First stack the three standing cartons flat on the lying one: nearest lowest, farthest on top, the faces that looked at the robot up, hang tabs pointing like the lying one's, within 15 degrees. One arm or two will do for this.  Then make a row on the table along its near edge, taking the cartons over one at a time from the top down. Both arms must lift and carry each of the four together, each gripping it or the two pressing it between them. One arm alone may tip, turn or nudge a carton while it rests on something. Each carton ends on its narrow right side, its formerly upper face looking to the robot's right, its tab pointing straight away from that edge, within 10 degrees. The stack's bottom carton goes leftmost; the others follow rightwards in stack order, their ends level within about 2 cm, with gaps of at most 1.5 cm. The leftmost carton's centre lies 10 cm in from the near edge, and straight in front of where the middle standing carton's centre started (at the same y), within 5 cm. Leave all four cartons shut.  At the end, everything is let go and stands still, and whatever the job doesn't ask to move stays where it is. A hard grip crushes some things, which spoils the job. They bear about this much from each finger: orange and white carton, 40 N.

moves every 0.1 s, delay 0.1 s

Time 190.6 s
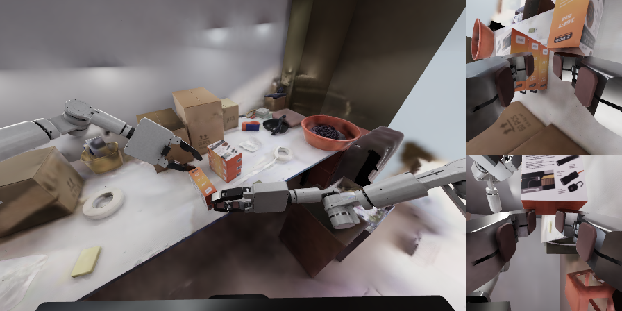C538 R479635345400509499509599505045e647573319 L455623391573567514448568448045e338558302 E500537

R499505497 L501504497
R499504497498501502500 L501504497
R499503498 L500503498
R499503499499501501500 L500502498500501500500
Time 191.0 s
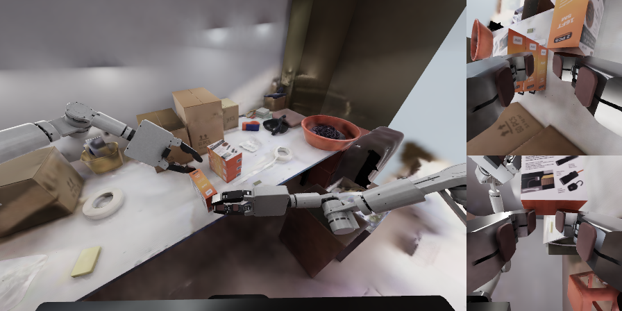C538 R479637344400506501506600503045e647577318 L455624390573567514448568448045e338558301 E500537

R499503499 L501502498
R499502499499501502500 L501503498
R500502499 L501502498
R500503498e496500502 L501501498
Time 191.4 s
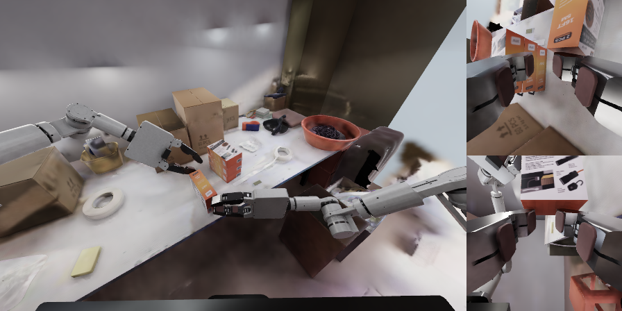C538 R478638343400504502504600502045e647580318 L455625389573567514448568449045e337559301 E500537

R499501499499500501500e496499502 L500502498
R499501499 L500502498
R500502499499501501500 L501502498
R500502499 L501501498
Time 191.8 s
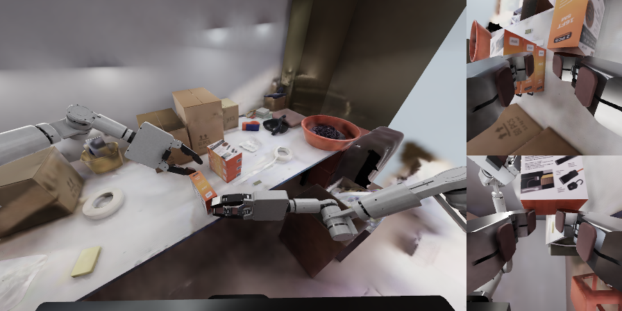C538 R478638343400503502503600501045e646581318 L455626389573567514448568449045e337559301 E500537

R499502499 L500502498500501501500
R499502500499500501500 L500502499
R500502500 L501502499
R500503499499501501500 L501502498
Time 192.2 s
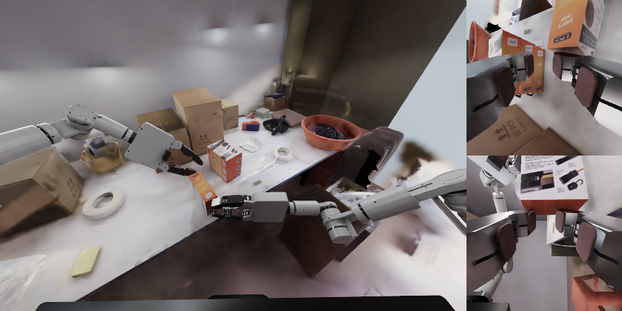C538 R478639342400502502502600501045e646583318 L455627388573567513447568450045e337559301 E500537

R500502499 L501501498
hold
hold
hold
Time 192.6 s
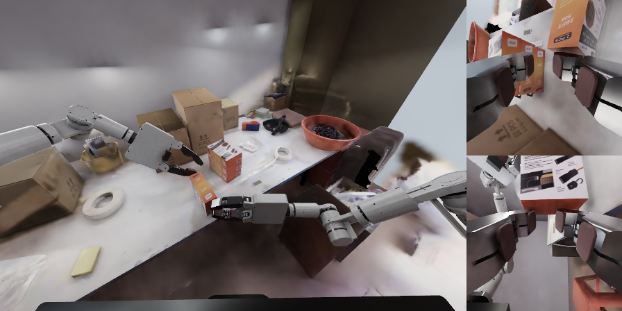C538 R477640341400501503501600500045e646584318 L455627388573567513447568450045e337559301 E500537

hold
R502501502497500499500 L503505501
R505503503496501497500 L505511503
R506504504497501497500 L506512503
R506503504497500497500 L506511502
R504502502 L504507501
